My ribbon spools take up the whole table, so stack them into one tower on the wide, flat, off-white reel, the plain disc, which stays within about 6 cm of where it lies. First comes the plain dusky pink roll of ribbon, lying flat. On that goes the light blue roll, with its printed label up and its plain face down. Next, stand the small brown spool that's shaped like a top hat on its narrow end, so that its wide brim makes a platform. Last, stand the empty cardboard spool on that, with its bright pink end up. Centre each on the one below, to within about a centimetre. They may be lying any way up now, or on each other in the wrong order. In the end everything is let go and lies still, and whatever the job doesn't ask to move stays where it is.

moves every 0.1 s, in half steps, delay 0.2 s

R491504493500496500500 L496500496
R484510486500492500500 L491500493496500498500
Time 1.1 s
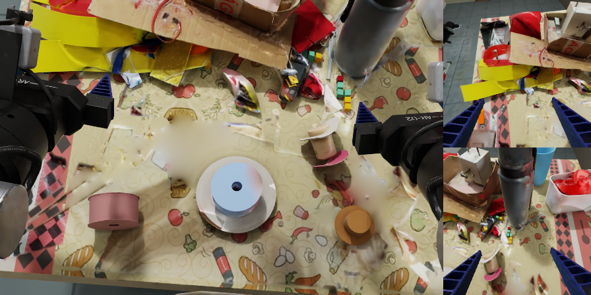C571 R555668326490562578599503510104e560660220 L448664337516556581598501480103e429660230

R469518473500482500500e548494465 L480500484483502496500e441482529
R462522466498472500500e570488456 L476498479473502493500e423472553
R446534448500458500500 L471500475465502496500
R431540439502450500500 L477502470459502492500
R426550430502448502500e557472429 L478506466453500491500e450454574
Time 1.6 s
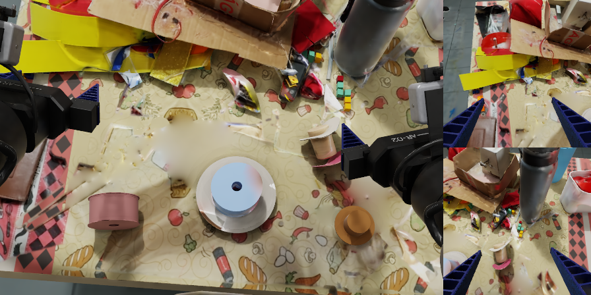C571 R548672320477561575596504527104e568658213 L444665332520568571598494479103e419656236

R424550430506446503500e558468439 L482510462449500491500e402424563
R426556428506448503500 L489518457445500494500
R420554432509448505500 L497526450439500497500
R424552446509456507500 L509532449439498499500e450412558
R429552457507464507500 L515534448440498500500
